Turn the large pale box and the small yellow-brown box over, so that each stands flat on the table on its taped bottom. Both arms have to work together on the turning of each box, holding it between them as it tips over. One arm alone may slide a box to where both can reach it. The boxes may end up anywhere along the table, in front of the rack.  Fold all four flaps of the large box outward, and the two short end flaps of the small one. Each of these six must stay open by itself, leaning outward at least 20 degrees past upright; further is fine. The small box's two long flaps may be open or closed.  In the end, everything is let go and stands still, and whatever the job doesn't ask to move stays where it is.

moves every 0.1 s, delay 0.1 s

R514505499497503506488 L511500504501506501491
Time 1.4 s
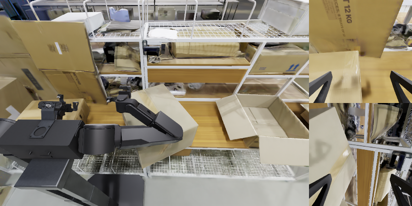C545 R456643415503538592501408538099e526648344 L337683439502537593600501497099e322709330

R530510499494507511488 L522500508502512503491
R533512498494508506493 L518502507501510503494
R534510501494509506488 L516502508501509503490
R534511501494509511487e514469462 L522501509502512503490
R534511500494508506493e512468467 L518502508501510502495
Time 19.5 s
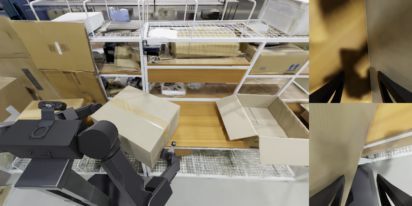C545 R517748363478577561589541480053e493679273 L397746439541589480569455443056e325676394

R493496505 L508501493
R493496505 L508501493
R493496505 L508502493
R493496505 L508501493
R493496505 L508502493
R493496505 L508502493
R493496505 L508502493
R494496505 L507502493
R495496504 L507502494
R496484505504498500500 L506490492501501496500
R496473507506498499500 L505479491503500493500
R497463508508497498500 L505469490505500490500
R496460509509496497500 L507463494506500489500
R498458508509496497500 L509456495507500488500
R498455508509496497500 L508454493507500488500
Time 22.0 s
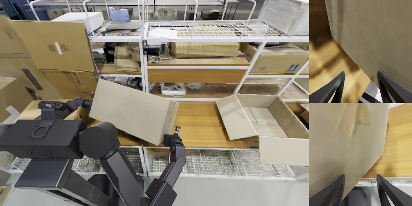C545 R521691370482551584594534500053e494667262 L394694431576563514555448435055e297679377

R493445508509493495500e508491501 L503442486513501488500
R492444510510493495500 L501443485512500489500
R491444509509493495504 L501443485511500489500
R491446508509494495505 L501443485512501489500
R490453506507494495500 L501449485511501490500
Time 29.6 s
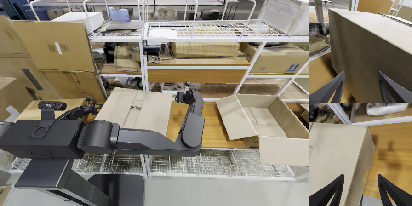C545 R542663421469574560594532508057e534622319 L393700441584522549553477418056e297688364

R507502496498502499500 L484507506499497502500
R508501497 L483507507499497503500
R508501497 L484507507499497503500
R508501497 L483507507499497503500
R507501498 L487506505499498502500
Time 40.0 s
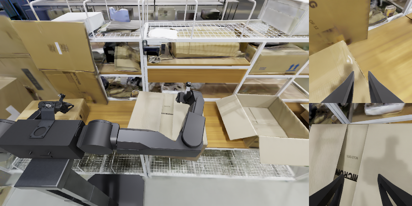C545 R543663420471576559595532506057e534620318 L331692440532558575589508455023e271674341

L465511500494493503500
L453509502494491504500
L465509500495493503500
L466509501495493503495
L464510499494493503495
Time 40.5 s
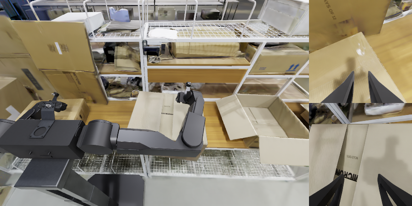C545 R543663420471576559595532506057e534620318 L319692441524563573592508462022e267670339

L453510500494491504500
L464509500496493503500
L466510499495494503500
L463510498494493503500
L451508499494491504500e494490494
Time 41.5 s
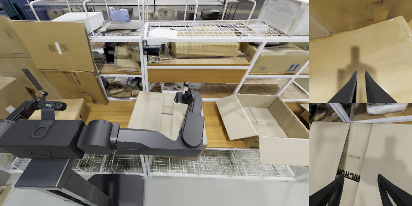C545 R537663420470577556595528512057e534621319 L288695443505574567597512480013e262661336

R466497507502492498500 L465506498496493503500
R463500508502491497500 L463506498495493503500
R452500509503487498500 L452505499494491503500
R464500507503491500500 L463502500496493502500
R465499506503492499500 L464502500497493503500
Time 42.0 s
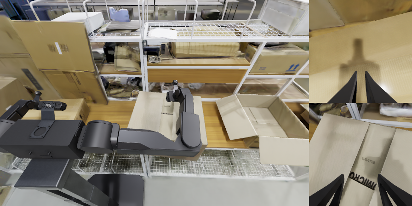C545 R525663423468578554594523523057e533624320 L275696443497578563598514488013e260657336

R463499506503491496500 L462504499496493503500
R451498507504487497500 L453504498494491503500
R463499505503490499500 L464504498495493503500
R465497504503492498500 L465505498496493503495
R463497503504491496500 L463508497495493503495
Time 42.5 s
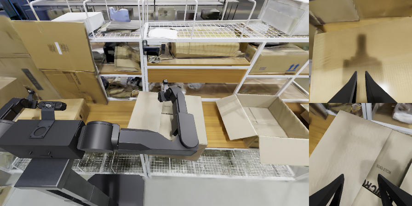C545 R512664425467579551592516535057e533630323 L260696444488580558599517496011e259654338

R451496503505488497500 L453507496494491503500
R463499501503491499500 L463505495495493503500
R465497500504491498500 L464505495495493504500e500499506
R463496498506491496500 L462507496494493504500e501499509
R452496496507489496500 L456508498495490502500
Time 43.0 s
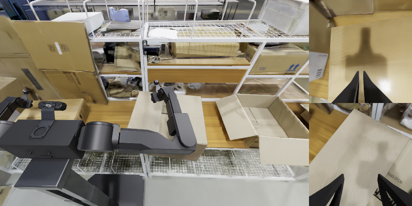C545 R497664425466579551588508547057e532633325 L243695444479583552598522505007e259651341

R463497496505491497500 L469509497495493502500
R464497495505492498500 L471513495494494501500
R463496494507492496500 L466512496494494502500
R453496489507489496500 L458510497494491502500
R463497492505492498500 L473512496495493501500
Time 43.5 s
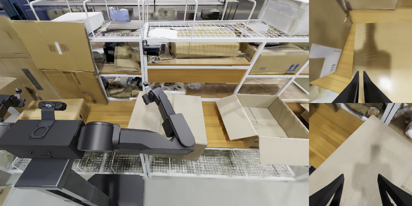C545 R482665422467579552582497556057e532636327 L226694445470585544595527514007e259649348

R465496491506492497500 L476516496495493500500
R463496489508492496500 L470517497494494502500
R453496484509490496500 L462516498494491501500
R465497488506492498500 L475515495495493500500
R465498487505492498500 L486526494496495499493
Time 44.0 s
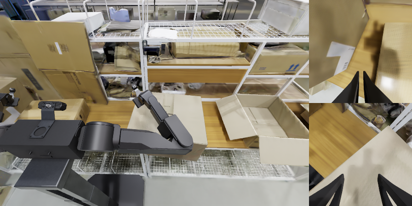C545 R469664418468576556576485563057e531640329 L212695446463585537593530523007e261646357

R465498486507493496500 L490536495495497500493
R455496482508490497500 L490540495495496499500
R465494486506491499500 L495529496496497499500
R472493491506493499500 L497525493496498499500
R477494494506495498500 L499522495497499500500
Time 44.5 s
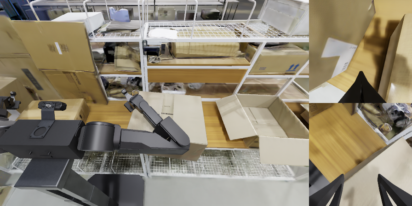C545 R458665413470575559570475567057e529646332 L207706445462586534592531524000e264646364

R473494491506494500500 L502523496497499500500
R477494492505495500500 L504522498497500500500
R481494494504496499500 L503519497497500499500
R482494496504496500500 L502515497
R483493496505496500500 L501515496
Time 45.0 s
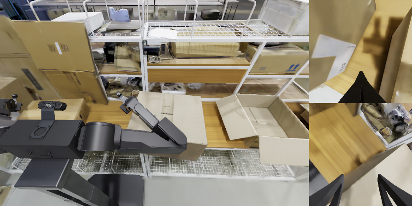C545 R451665410469573561566471570057e527649335 L207711445462586534592531525000e266646367

R486494496504497500500 L503515497
R485494496504496501500 L504515497
R485493497504496500500e498501509 L504514498
R488494498503497500500e498499508 L503512497
R491493499503498500500 L503510497
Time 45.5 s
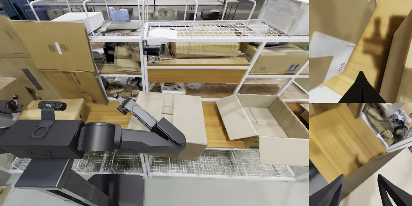C545 R448666409468572561563468571057e527651337 L207714445462586534592531525000e267645369

R494494500 L503509498
R494493500503498501500 L503508498
R493493500503498501500 L504508499
R494494500 L504508499
R495495500 L503507498
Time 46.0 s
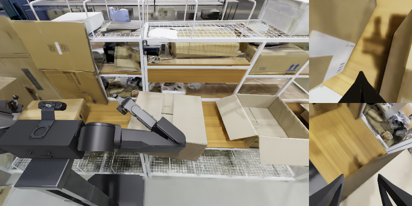C545 R447665409468571563563467570057e527650338 L208715445462587532592531524000e267645369

R496498499 L501503499
L499501498
L499501498
hold
hold
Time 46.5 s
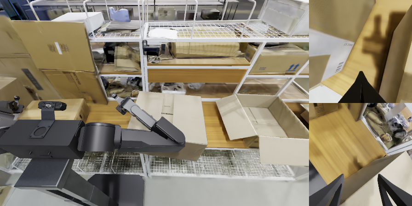C545 R446664409467571563563466570057e526651338 L208716444462587532592531524000e268646369

hold
L510500503
L520500507
L530498509504501500500
L531492506506498499500
L536494502505498498500
L538494500506497498500
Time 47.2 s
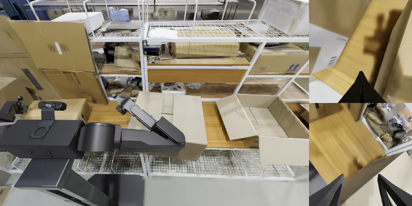C545 R446664409467571563563466570057e526651338 L218717442460587528589530534000e266655359

L543495501506498497500
L546497499506498497500
L536499501504499497500
L540501502504499496500
L545502501505496495500
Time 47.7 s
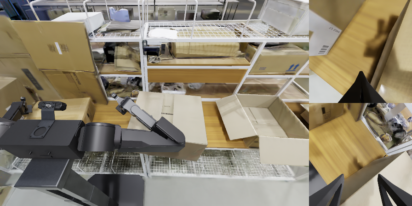C545 R446664409467571563563466570057e526651338 L231715440458586530585526546000e266663349

L543504501505499496500
L544504501505499496500
L547506496504497495500
L541507498502500495500
L543508498503499495500
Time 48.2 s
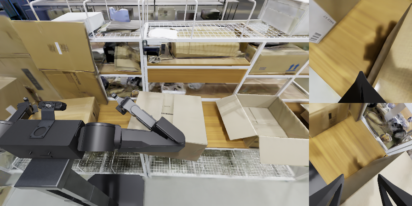C545 R446664409467571563563466570057e526651338 L244713438459585533582519554000e268668345

L543508495503496496500e516524495
L538509497502500496500
L538510498502500494500
L533510494501498495500
L500500500500500500500
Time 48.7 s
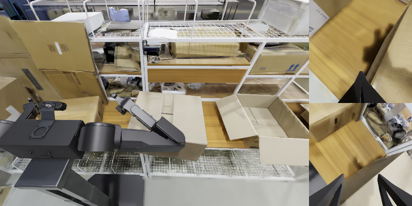C545 R446664409467571563563466570057e526651338 L253713435457584532576514563000e272674345

L500500500500500500500
L487503493498493499500
L492501497
L494499498
L497497499
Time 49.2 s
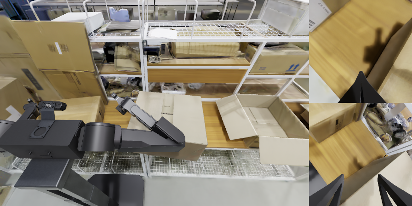C545 R446664409467571563563466570057e526651338 L254714435458585532577515563000e272674345

L497497499
L494476504501500499500
L490455508
L496456522504498498500
L508471532506497496500
L521495533503498492500
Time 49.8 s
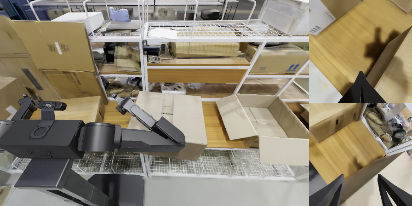C545 R446664409467571563563466570057e526651338 L253700442460585534575509565000e272670351

L526509531501497490500e513501532
L523509530502496491500e513498532
L520504531502497492500
L524506531502496490500
L528507531502496490500
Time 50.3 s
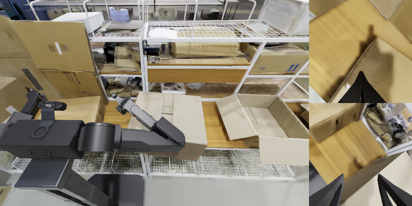C545 R446664409467571563563466570057e526651338 L263703455470589534572498569000e278670364

L528507530502497490500
L527505529502497490500
L526503528502496491500e517493528
L528502529502496491500e518491528
L528500527501497493500
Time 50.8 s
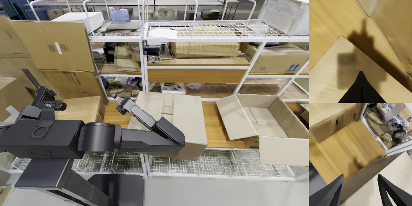C545 R446664409467571563563466570057e526651338 L277704470481591536566484574000e289669379

L532501527501497491500
L533501526502498490500
L531499525502497490500
L529497524502496491500
L531496524502497491500
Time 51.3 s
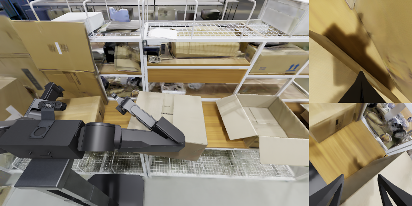C545 R446664409467571563563466570057e526651338 L292704482491592538560474576000e300666391

L534497524502497491500
L534498523501497491500
L534498523501497490500
L529507520501497491500
L523517514501497493500
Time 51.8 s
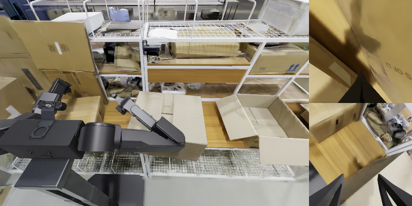C545 R446664409467571563563466570057e526651338 L305702493499591542553465577000e310661399

L519523508499498494500
L513516503498499495500
L508512501499499496500
L503509503
L504513500
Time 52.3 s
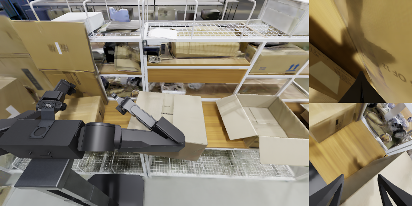C545 R446664409467571563563466570057e526651338 L310710496502591542550463578000e316658403

L505513499499499497500
L507509501
L506508501
L506506502
L506507501
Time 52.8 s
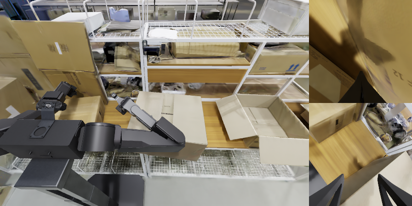C545 R446664409467571563563466570057e526651338 L310715496502591541550463579000e316658403

L506506501
L506503501
L506500501
L506498502
L506497503
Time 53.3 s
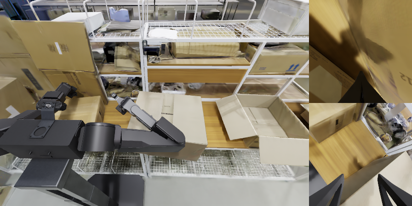C545 R446664409467571563563466570057e526651338 L310717496502591541550464579000e316657403

L506498502
L506497503
L504498502
L502499501
hold
hold
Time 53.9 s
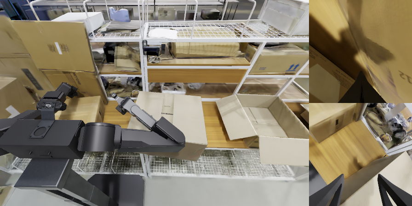C545 R446664409467571563563466570057e526651338 L312717496504591541549462579000e317659403

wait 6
L505500496
L510500491500501500500
L513501490501502502500
L514506487500502503500
L514501481501503502500
L512499474501504502500
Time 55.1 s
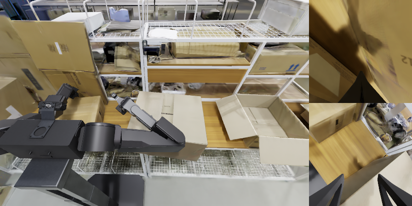C545 R446664409467571563563466570057e526651338 L318716490507591541547461579000e317668397

L509500467502504503500
L506501464501503504500
L497503470501502504500
L496504471500502504500
L497505466499501503500
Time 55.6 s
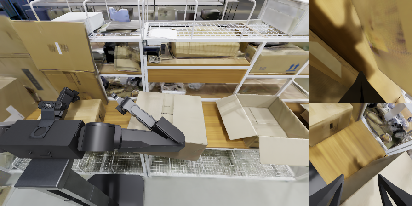C545 R446664409467571563563466570057e526651338 L324714477509590543551459575000e315680387

L495496482499501504500
L491484502499501504500
L490469507499500503500
L487456505500499504500
L485472501500499504500
